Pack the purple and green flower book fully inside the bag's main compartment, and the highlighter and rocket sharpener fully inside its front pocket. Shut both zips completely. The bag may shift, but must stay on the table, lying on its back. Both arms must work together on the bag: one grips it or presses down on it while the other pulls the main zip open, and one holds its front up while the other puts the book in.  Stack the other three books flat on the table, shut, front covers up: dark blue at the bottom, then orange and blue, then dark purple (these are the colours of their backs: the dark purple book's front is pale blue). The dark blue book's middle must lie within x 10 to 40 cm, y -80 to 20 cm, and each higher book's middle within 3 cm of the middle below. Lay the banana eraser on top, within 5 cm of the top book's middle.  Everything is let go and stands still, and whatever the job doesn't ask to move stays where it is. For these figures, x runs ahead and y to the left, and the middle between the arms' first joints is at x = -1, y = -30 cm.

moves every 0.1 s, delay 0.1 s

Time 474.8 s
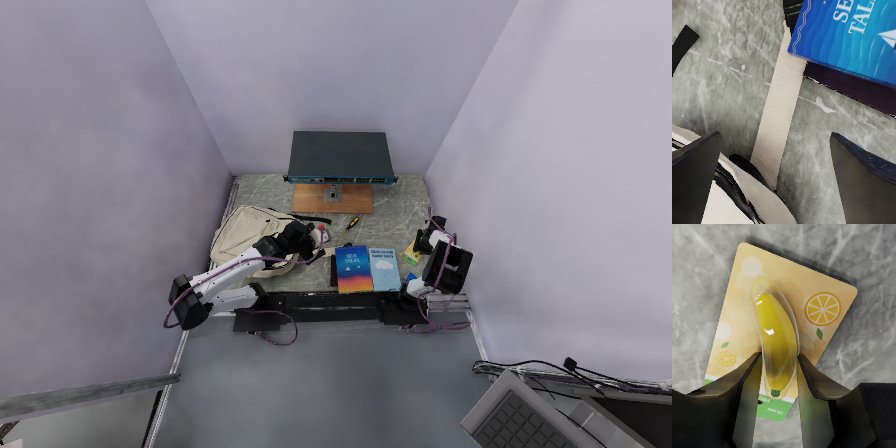C559 R606739357513593534594498467025 L486702344565564542543515411079

R498506495499499502520 L532491514482492479500
R497506494 L532491514482492480500
R497491494 L530490513483492481500
R498474496 L528490513483493483500
R499467497 L524489511487495485500
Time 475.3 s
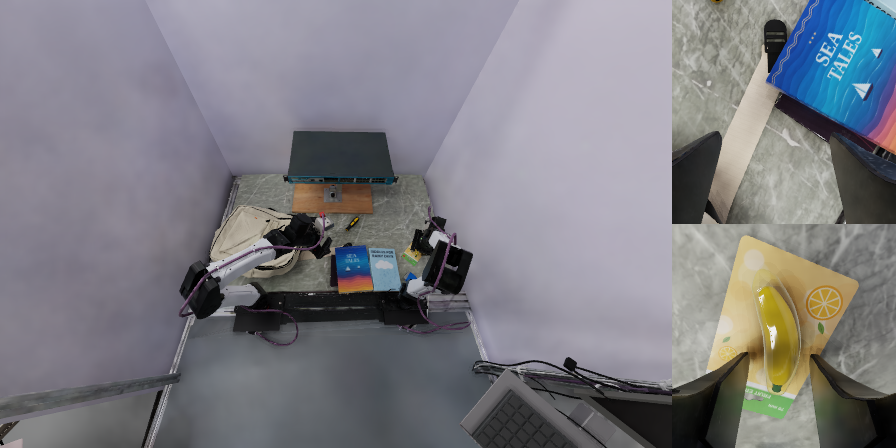C559 R605740356512594533595499468044 L494705348570562535555485418079

R490458497500497500462 L522489511487495486500
R480457493500495500462 L522491510487495487500
R473463487498494501474 L521491510488496488500
R465468484496493501500 L520492510488496488500
R462472482495494501500 L519492510487496488500
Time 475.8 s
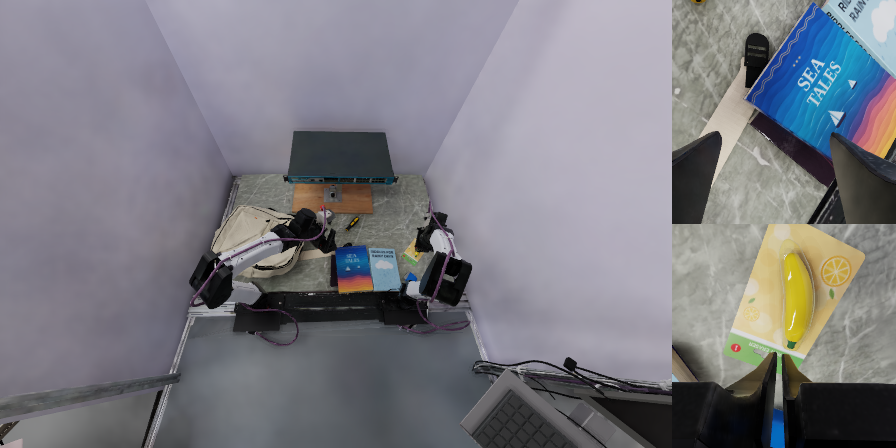C559 R600729355509594533596500473004 L499707351573561530560464428079

R459474481494495501500 L519492510487496488500
R459477479494496500500 L519492511487496489500
R460479479494496500500 L519493510487496489500
R461481478494497500500 L519493510487496489500
R461485478494497499500 L518494510486496489500
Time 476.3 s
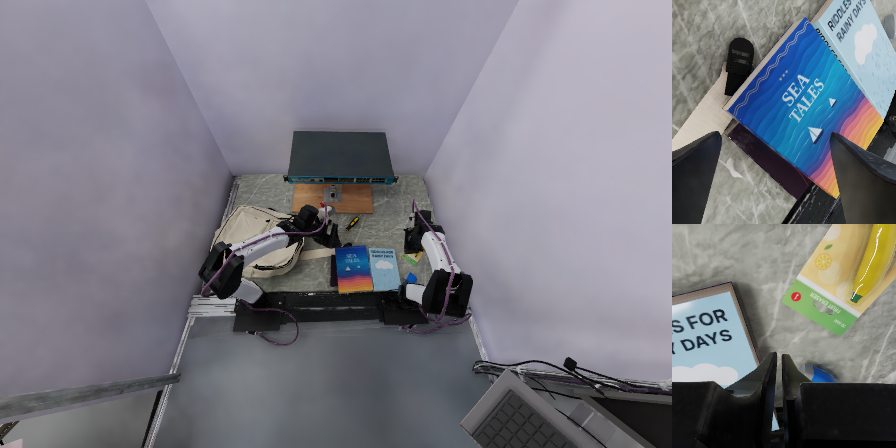C559 R583723349503596528599501488004 L504709353576560525561446442079

R462488479495498499500 L518494511486496490500
R462491479496498499500 L518493511486496490500
R463494479496499499500 L518493510487496490500
R464496480496499499500 L517494510487497490500
R467497481496500498500 L516494509488497490500
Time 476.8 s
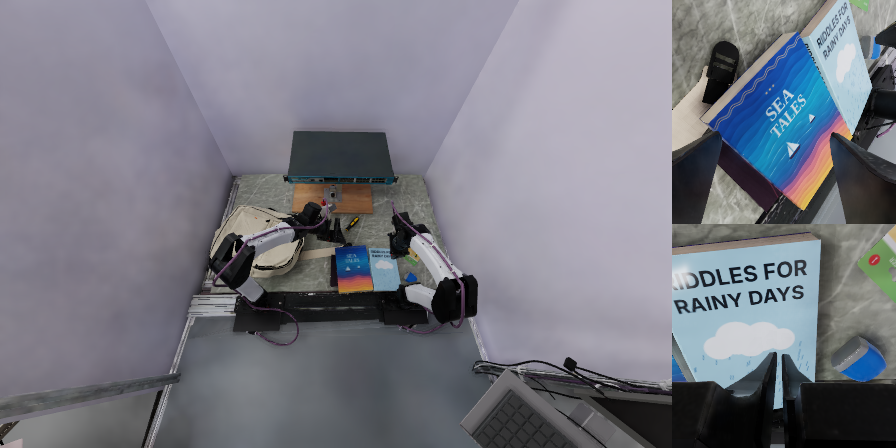C559 R566722342499598522600501500004 L508711356578559519561432459079

R477497485497502498500 L513492509491498491500
R490497491498504498500 L515493509488497490500
R499496496499506497500 L518494511485496489500
R503496498499505497500 L516494511488497490500
R504496498499504497500 L515496510487497490500
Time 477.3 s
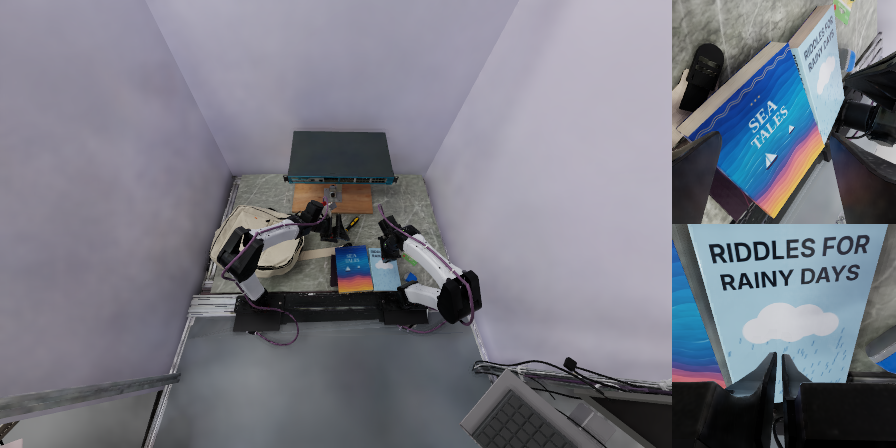C559 R558722338498598520600502503004 L512713358581557515559422477079

R504496498499503497500 L514493509488497490500
R504495498499502497500 L516492510488497490500
R503495499500502497500 L513492508492499492500
R501495500 L511492507493499492500
R500497501 L510492507493499492500
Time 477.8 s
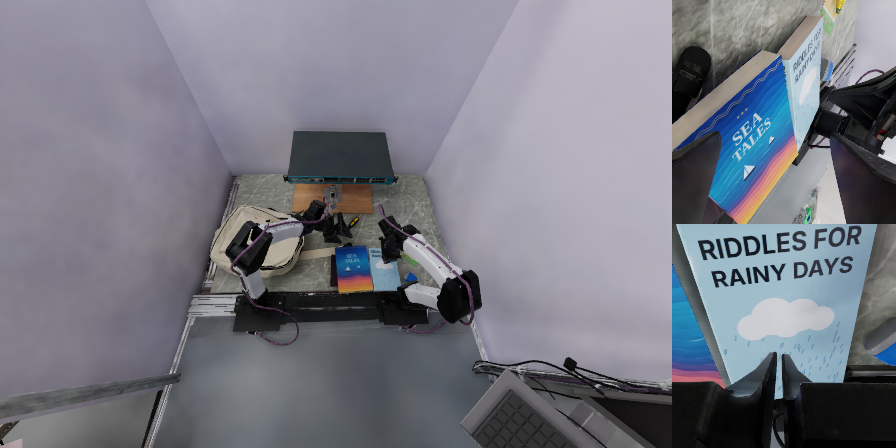C559 R559722337501598519600499500004 L516715360583554510555417494079

L511493509493499492500
L511495509492498492500
L510494508493499493500
L508492506496500494500
L506491506499501495500
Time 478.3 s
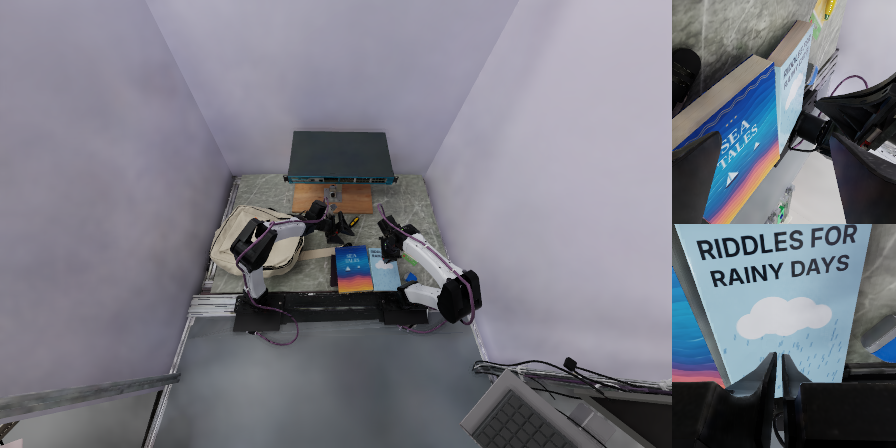C559 R559721337502598519600498500004 L518716361585552508551414506079

L504490505501502495500
L503491505502502496500
L503492504502502496500
L503493504502502496500
L503494504502502497500
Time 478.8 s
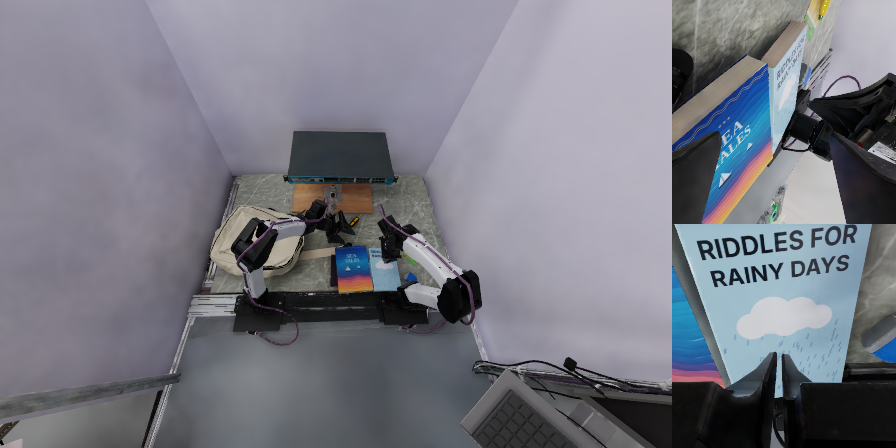C559 R559721337502598519600498500004 L519715362586550508549413508079

L502497502502502498500
hold
hold
hold
hold
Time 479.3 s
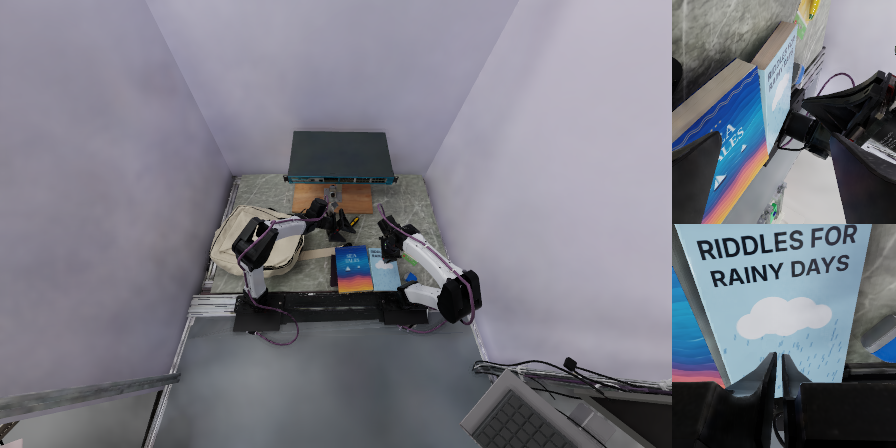C559 R559721337502598519600498500004 L520713363588547507547412506079

hold
hold
hold
hold
R502513499
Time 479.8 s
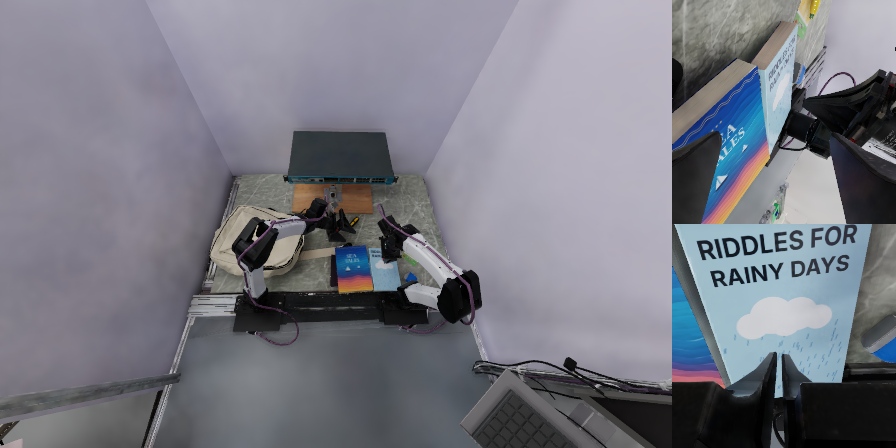C559 R559721337502598519600498500004 L520713363588547507547412505079

R504526497
R504533495
R505535493
R504528494498499500500
R503525493497500500500
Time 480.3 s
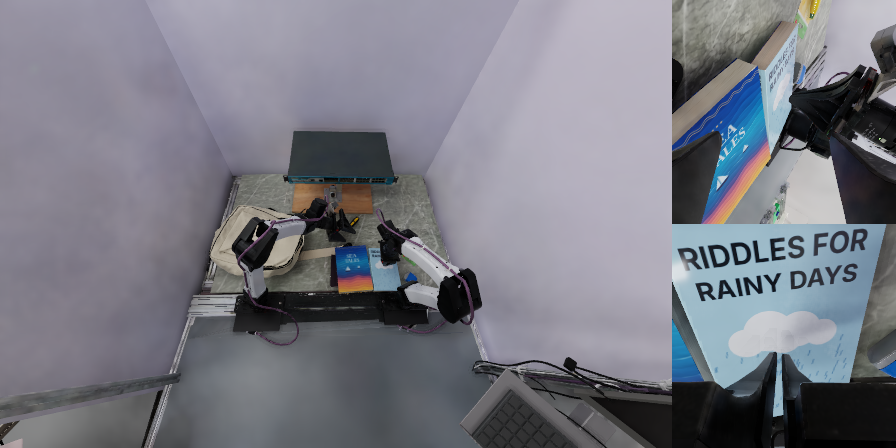C559 R559729336501598520600499500004 L520713363588547507547412505080

R505524487494499500500
R505524482492499499500
R505519484492499499500
R505516486493499499500
R503513493496500500500
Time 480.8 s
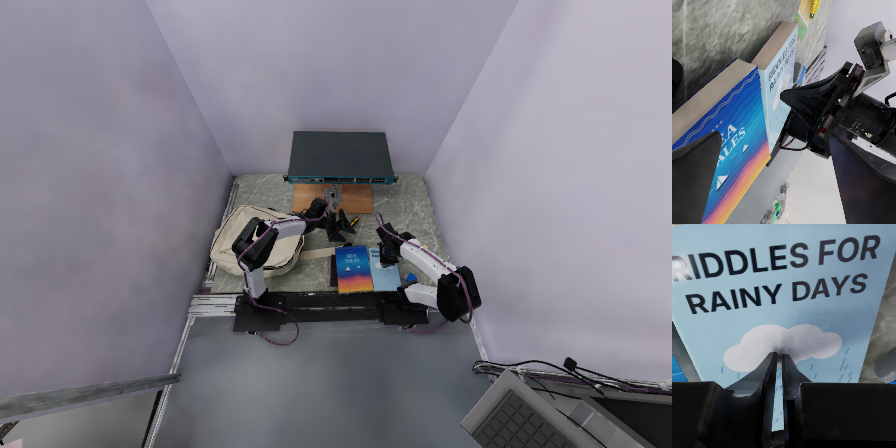C559 R559732336501598519600499500004 L520713363588547507547412505080

R501511500499500501500
R500511506500500501500
R499510512
R499511518
R499510524
R498510530504500501500
R498510535506500502500
R497510539508500502500
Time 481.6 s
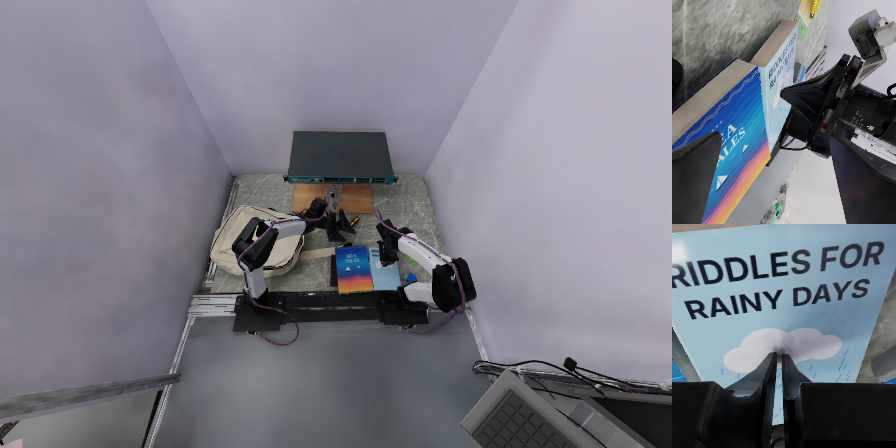C559 R559733337501599512600499501004 L520713363588547507547412505080

R497510542508500502500
R496510544509500502500
R495510546510500503500
R494510547511501503500
R493510548512501503500
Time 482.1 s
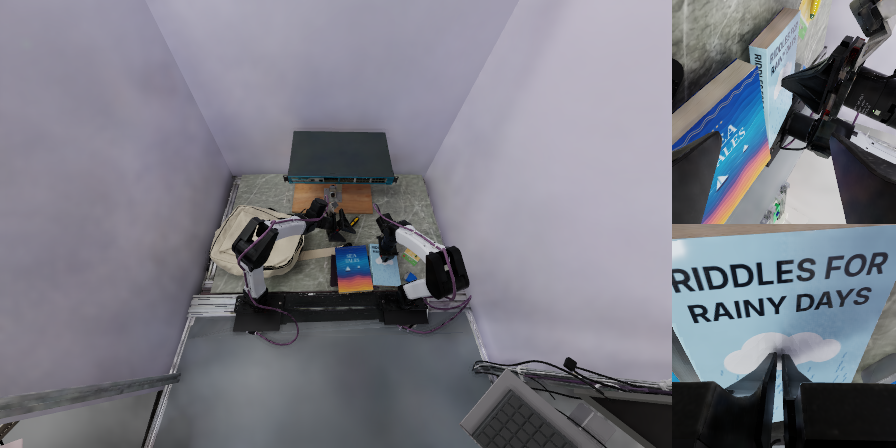C559 R560733343503600508600497501004 L520713363588547507547412505080

R493510544512501504500
R493510539513501504500
R493510535513501504500
R493510534513501504500
R495500532513501503500
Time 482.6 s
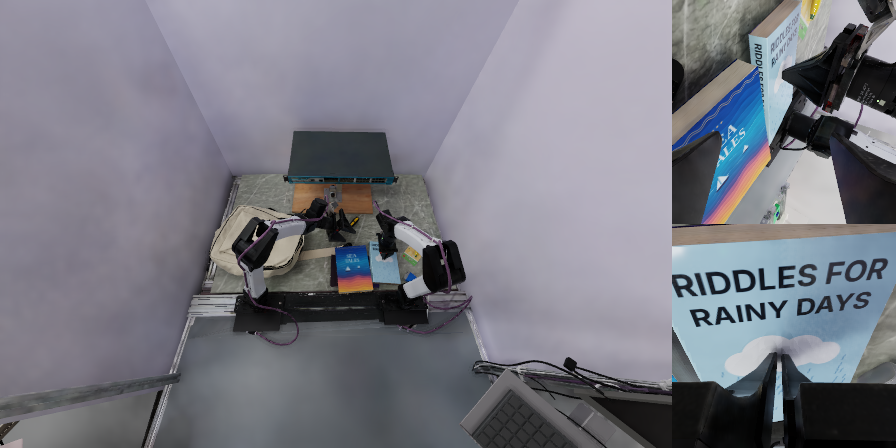C559 R560733346503600507600497502004 L520713363588547507547412505080

R498489531513501503500
R499477531513501503500
R501467526511501502500
R504473513506500501500
R506484500
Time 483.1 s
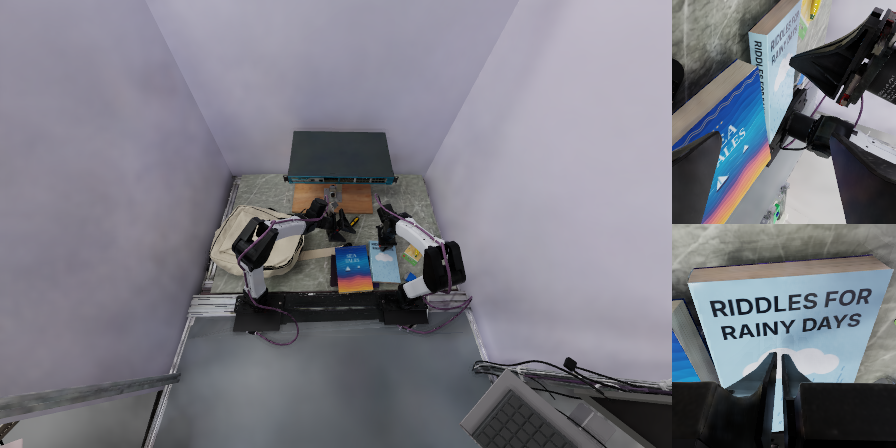C559 R558727355500598519600500500004 L520713363588547507547412505080

R508496492
R508500490496500498500
R507500492497500498500
R507500493
R506500495
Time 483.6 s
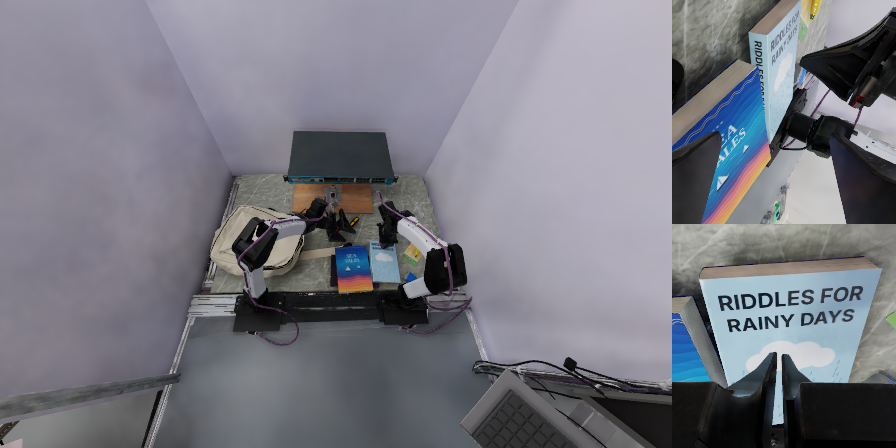C559 R559725355500598520600500501004 L520713363588547507547412505080

R504500497
R502499498
hold
hold
hold
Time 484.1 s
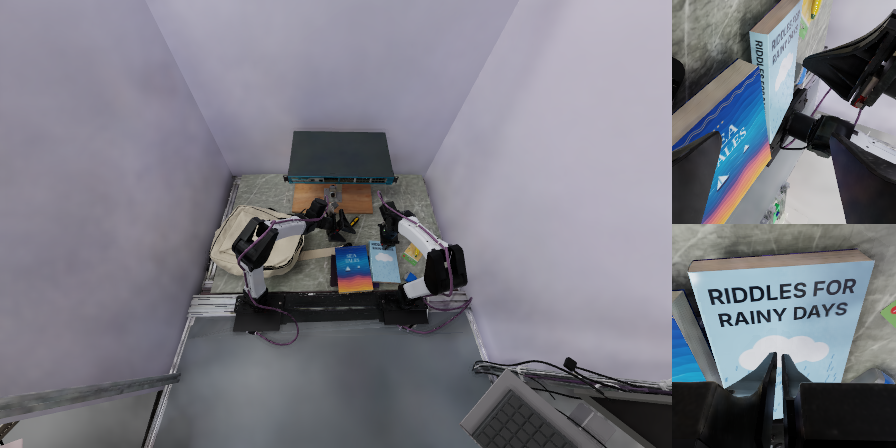C559 R560724354501598518600499501004 L520714363588548507547412505080

hold
hold
R514496502502504500540
R528490503504508500540
R540485505506511499530
R531488502504508499500
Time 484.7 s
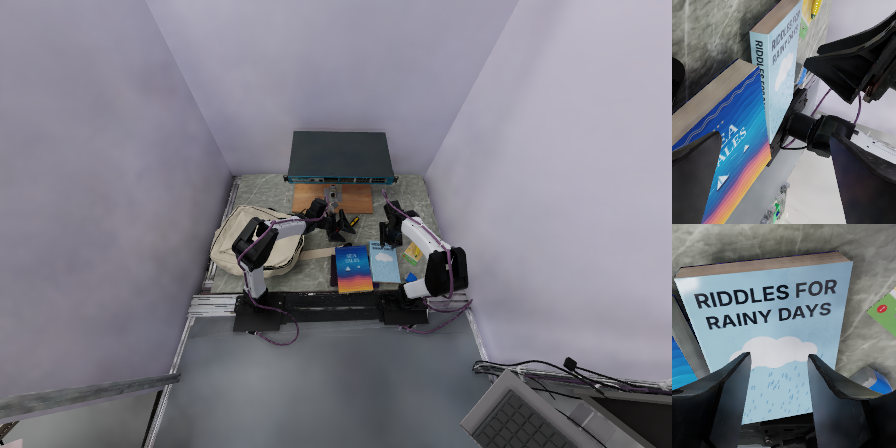C559 R565722356502598521600499495042 L520714363588548507547412505080

R531494500503506499500 L508502501500504499500
R534499499502506499500 L516505503499508499500
R541499500504507499500 L524506504500512498500
R531500499503505500500 L523498503502512497500
R528505499503503500500 L524492501503514495500
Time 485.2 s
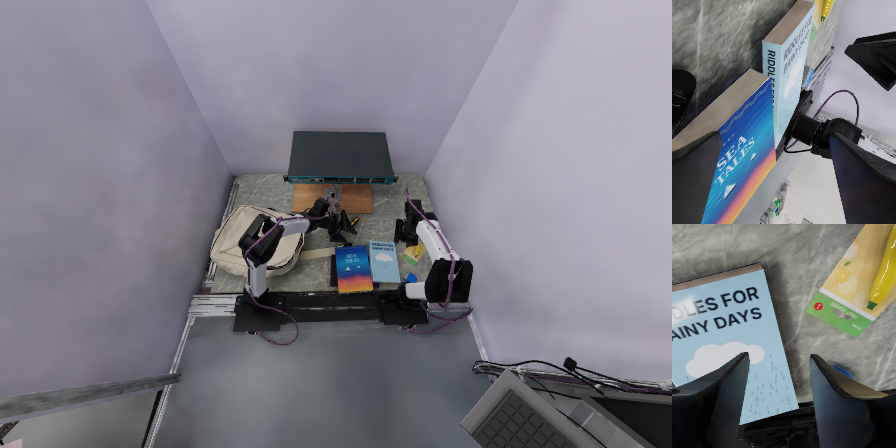C559 R581718356507596527598498480044 L522719365587550503549413507080

R530510501503502501500 L527490499503516494500
R537514501504504501500 L532492501503517494500
R530511502504503501500 L524495498502515495500
R528511505506501501500 L522497495501515496500
R529511506506501501500 L523496495501516495500
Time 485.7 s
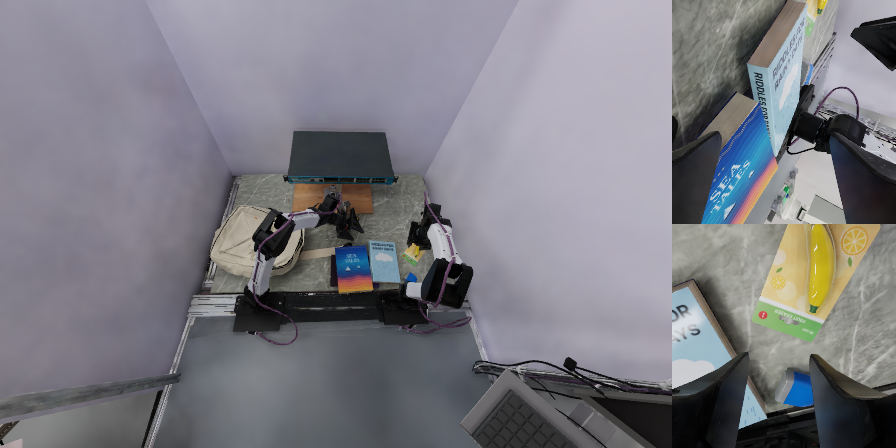C559 R595720354512595528596497471044 L531720367588548492548412500080

R534513506507502501500 L527495498502517494500
R529511506505502501500 L523495496502515495500
R514510508504499502500 L521499492501516495500
R502510508502496502500 L520500491501517496500
R497509508502496503500 L518498493501515495500
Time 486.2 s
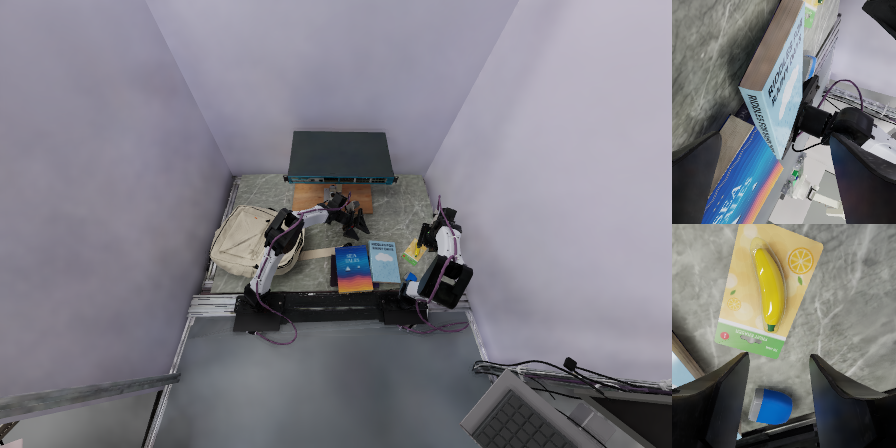C559 R606721354515594532594497465044 L538723369587546480546411494080

R497509506501497503500 L514501490501514496500
R496509505501498503500 L509501487500513497500
R496509505501498503500 L510499490500513496500
R496508504500499503500 L509496491501510496500
R498505503 L507496490500510496500
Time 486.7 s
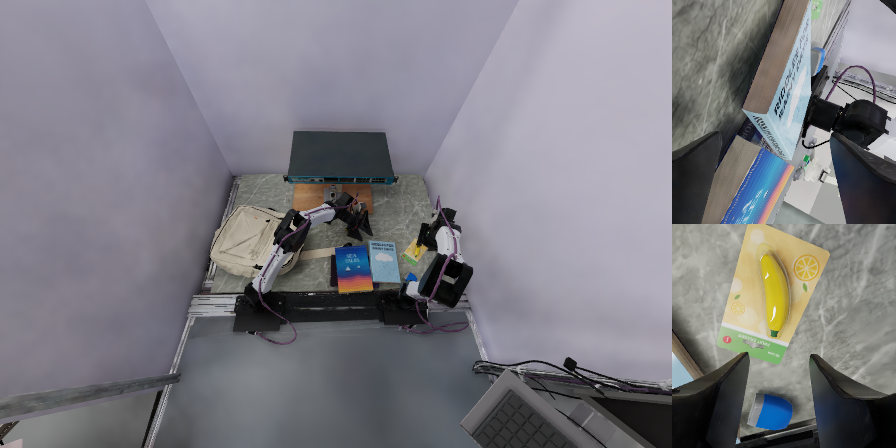C559 R606723355513594533595499467044 L543727368584546471544411488080

R499502502 L506496490500509496500
L509495492500510495500
L509497491500510495500
L508497490500509496500
L506495490500508496500
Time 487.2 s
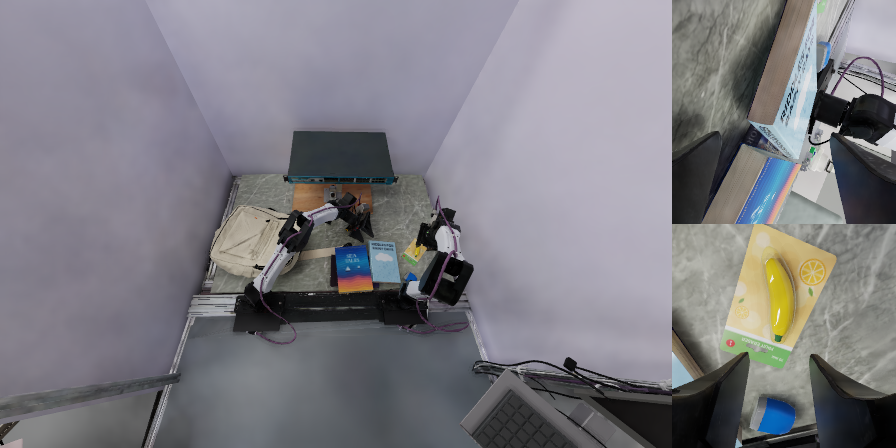C559 R605724356511594533595500468044 L544729368582545466543411485080

L504494491499506497500
L503493493499505497500
L503492494499504496500
L503492494499504496500
L504492494500504496500
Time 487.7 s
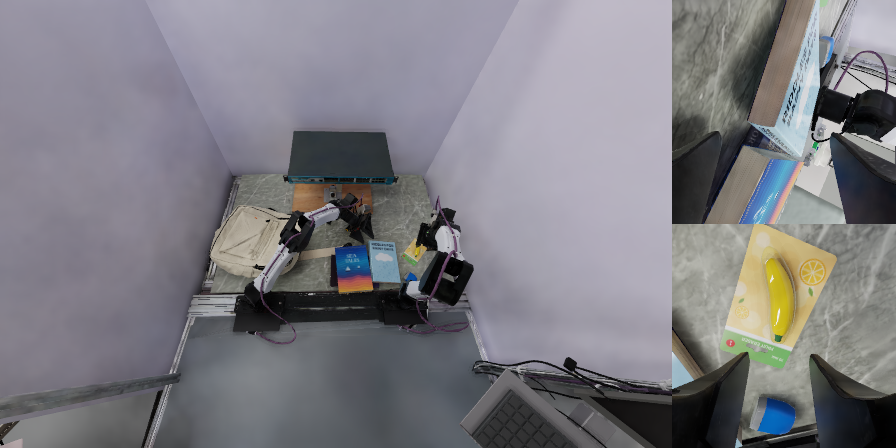C559 R605724356511594533595500468044 L544730367581545464542411484080

L504493495500504497500
L504493496500503497500
L502495498
L500498499
hold
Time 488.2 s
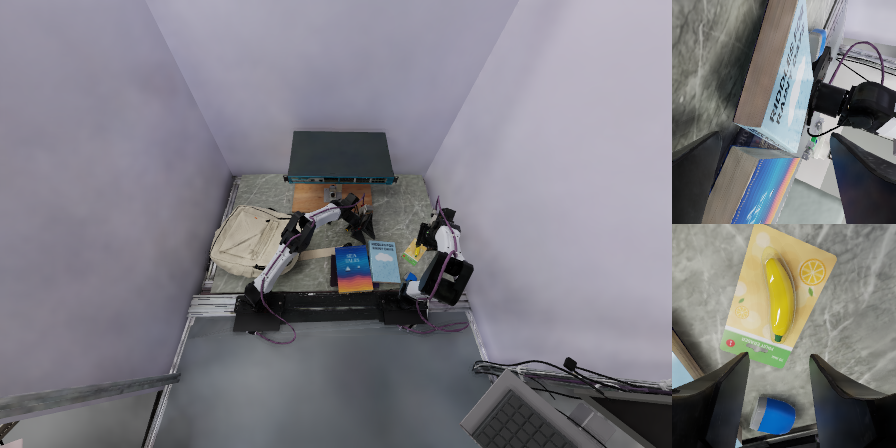C559 R605724356511594533595500468044 L546728365581542460539409484080

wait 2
L503503500
L506505497
L509507496
L512509494
L514510493
L515510494
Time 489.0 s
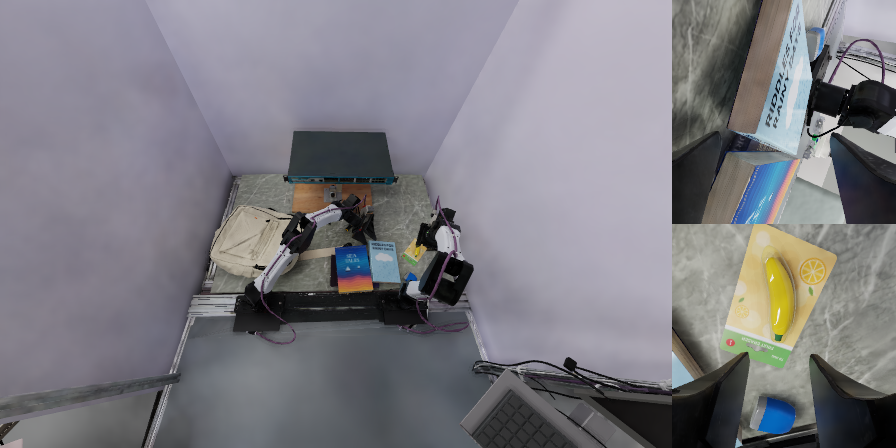C559 R605724356511594533595500468044 L547728363581541459538409482080

L515509495
L516508496500497502500
L516507497501497502500
L517506497501496502500
L517505499502496501500
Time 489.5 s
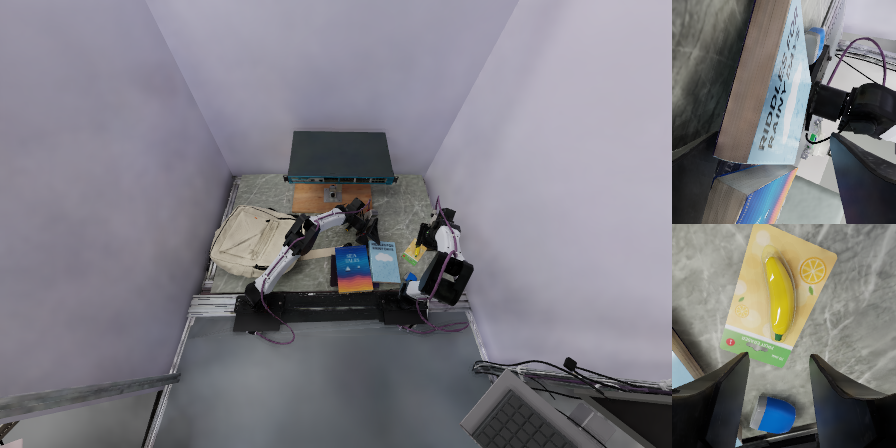C559 R605724356511594533595500468044 L552731359580541457538409484080

L516504501502496501500
L515504503502496501500
L514505503502496501500
L514504503502495501500
L514504502502496501500
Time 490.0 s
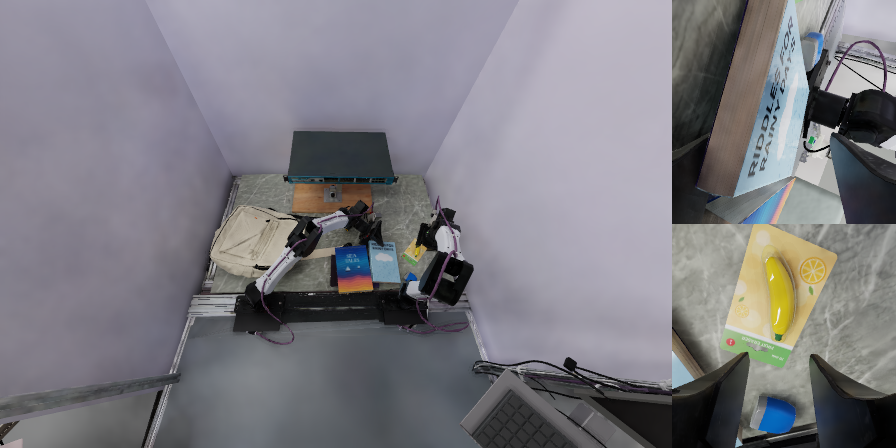C559 R605724356511594533595500468044 L556731357580541457537409484080

L512503503502496501500
L509503504502496501500
L507502505502496501500
L506501507503496501500
L506502507503496501500
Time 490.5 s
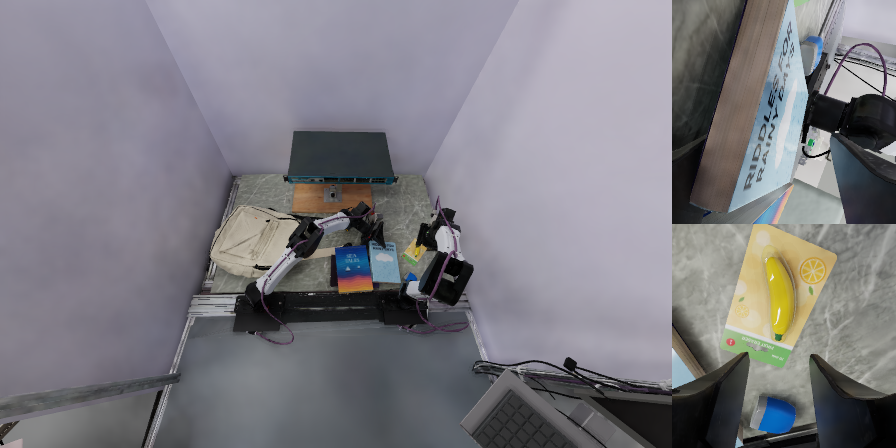C559 R605724356511594533595500468044 L558732356580541457538409484080

L506501507503496501500
L505501506502497501500
L504500504
L503500502
hold
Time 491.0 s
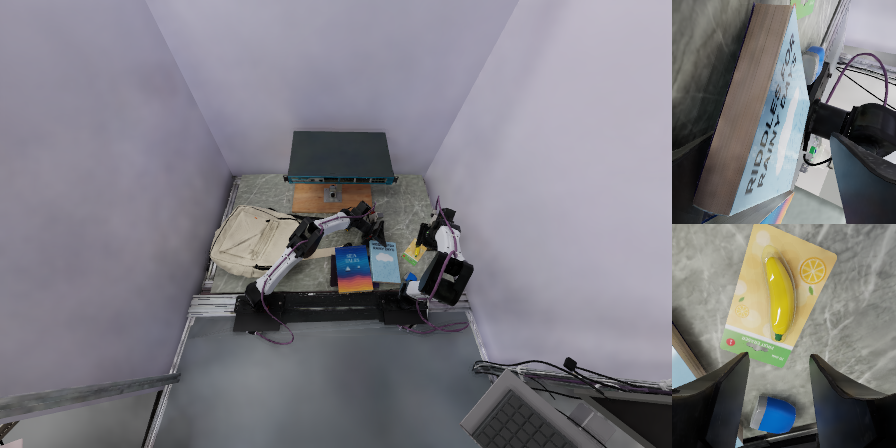C559 R605724356511594533595500468044 L559732357581543460539410483080

hold
hold
hold
L499499499499500498460
L498498500499500497460
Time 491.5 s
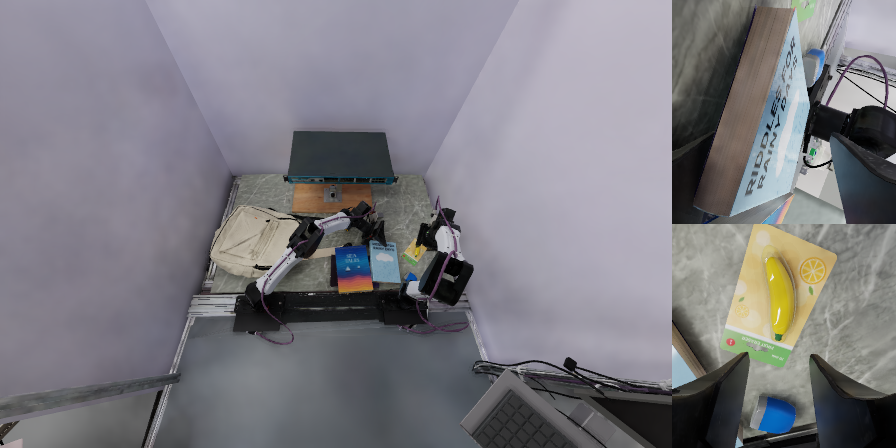C559 R605724356511594533595500468044 L559732358581543461540410483074

L497497500498500495460
L495496499496501494460
L494493498495501493462
L494490498496501492473
L493492499498501493474
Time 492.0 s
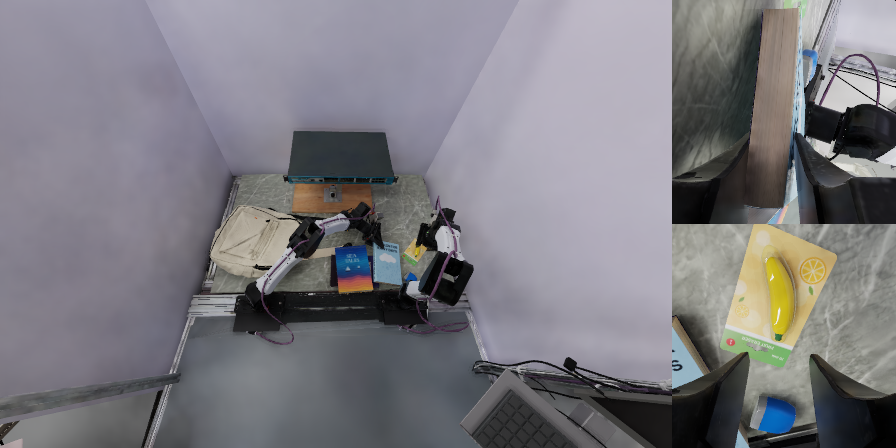C559 R605724356511594533595500468044 L560733357583537459535407487026

L493489502499501493475
L495487503501500495475
L495487503501500496490
L494489504502500497490
L494490504502500498490
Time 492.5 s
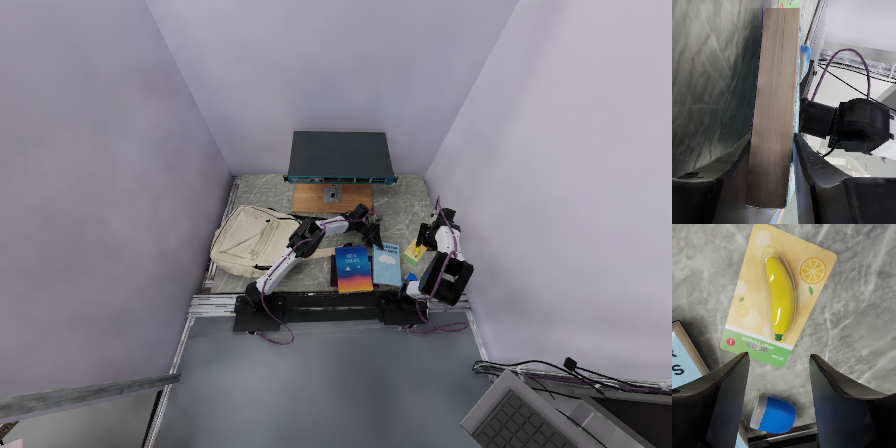C559 R605724356511594533595500468044 L560733356585532458531405490025

L494484504502500497490
L496479504501500495490
L498475503501500494490
L500473503500500493490
L500471502498500493490
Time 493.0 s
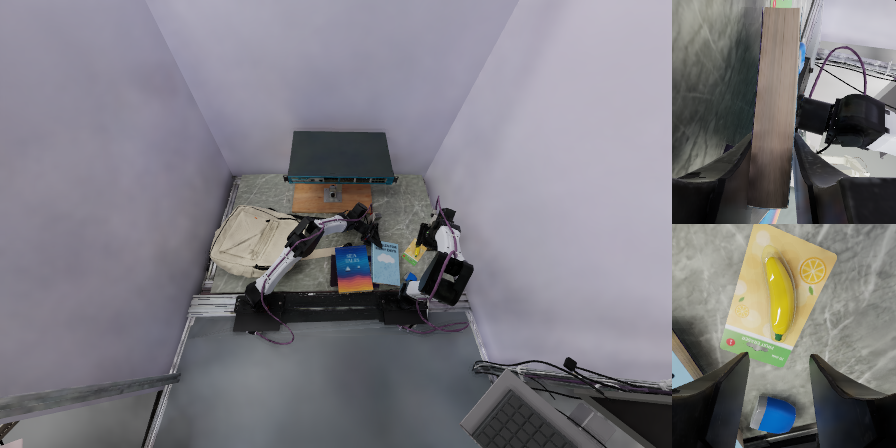C559 R605724356511594533595500468044 L558731357586531458529405490023

L501466502498501492490
L501462502497501492490
L501458501497502491490
L500461499496502492490
L500465497496503493490
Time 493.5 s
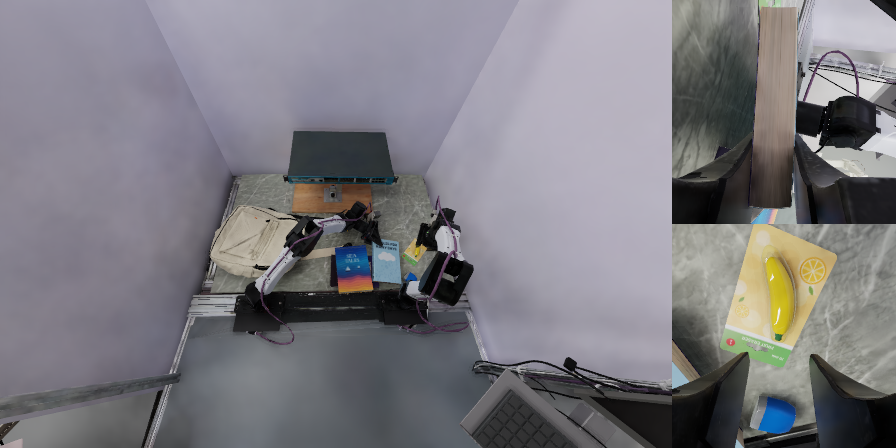C559 R605724356511594533595500468044 L559728358588527461526404490023

L499468496496504494490
L499471495497504495490
L498472495497504495490
L498473495497504496490
L498474495497504496490
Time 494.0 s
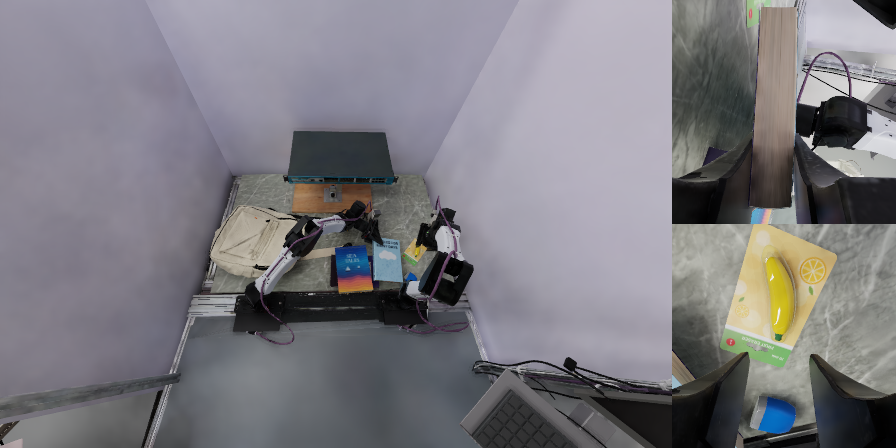C559 R605724356511594533595500468044 L559726359588525461524403491023

L499481496498503497490
L500490498499502498490
hold
L501504501
L501505502
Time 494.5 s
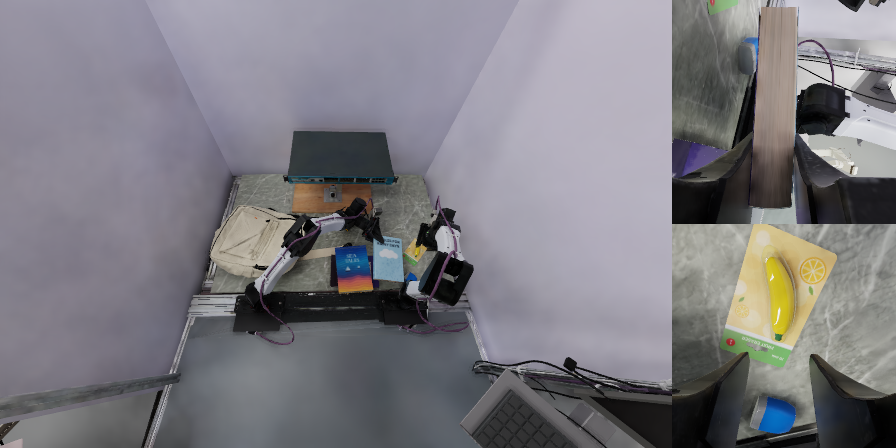C559 R605724356511594533595500468044 L558719357588521457519402492023

L501505502
L501505502
L501504502
L501504502
L501504502
L501504502
L501505501
L500506501
L500506500
L500506501
L500506500
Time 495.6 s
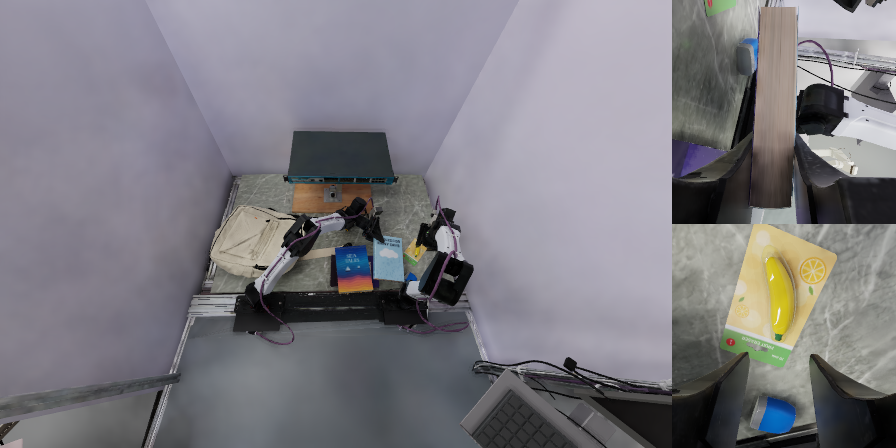C559 R605724356511594533595500468044 L558718357588521457519402492023

L500506501
L501505501
L500505501
L500505500
L500503500
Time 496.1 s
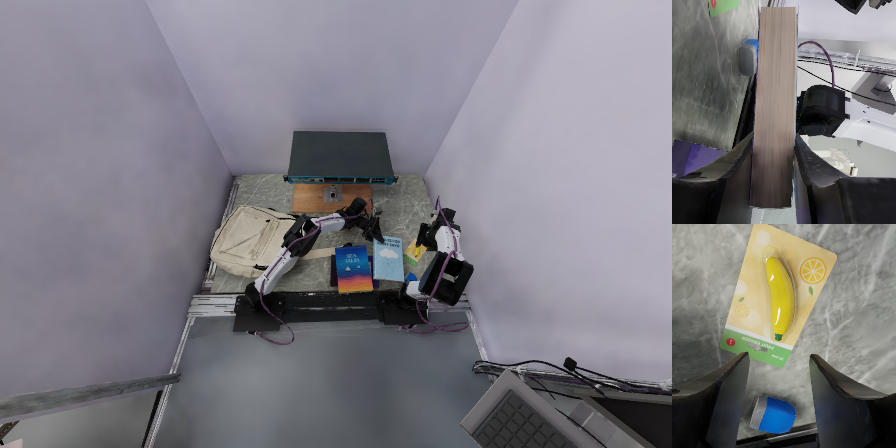C559 R605724356511594533595500468044 L558719357588521457520402492023

hold
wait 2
L491491500499497499490
L481481501499494499490
L469478499499489498490
L463464499501485497490
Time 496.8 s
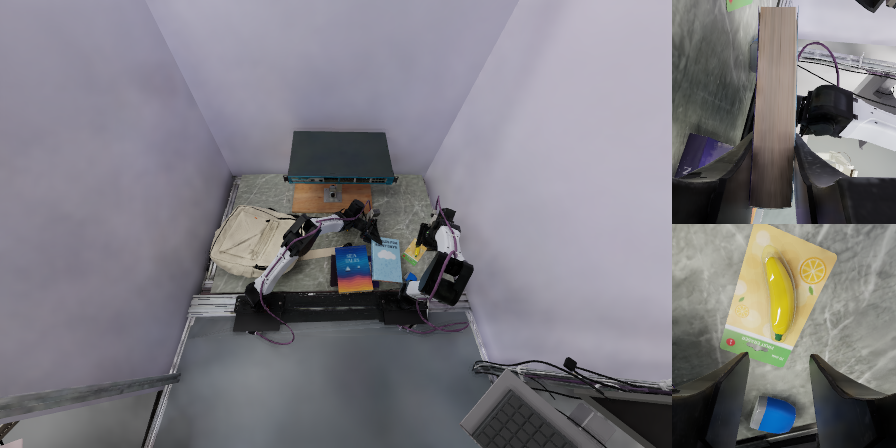C559 R605724356511594533595500468044 L555723357588523459523403496023

L464454500505482493490
L467453500507481492490
L467461499507481492490
L466471499506480494490
L466478498505480495490
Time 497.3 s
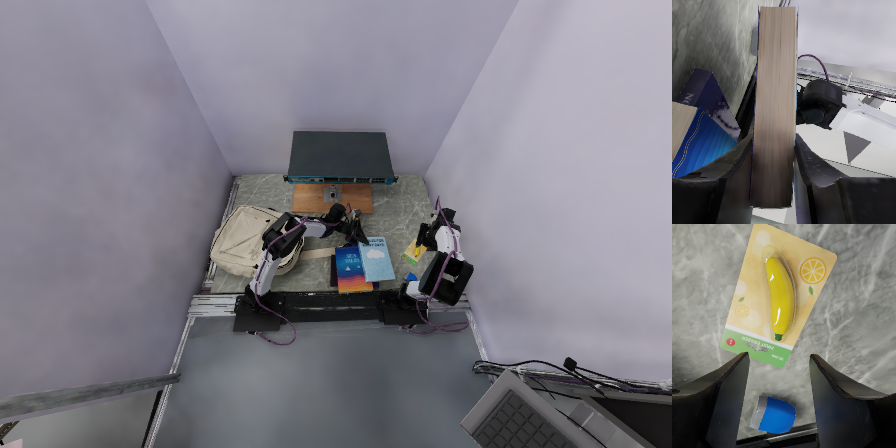C559 R605724356511594533595500468044 L539718355595524478525403501023

L466478498505479496490
L467476497506479495490
L468476496506479495490
L469477495506479495490
L469479495506478495490
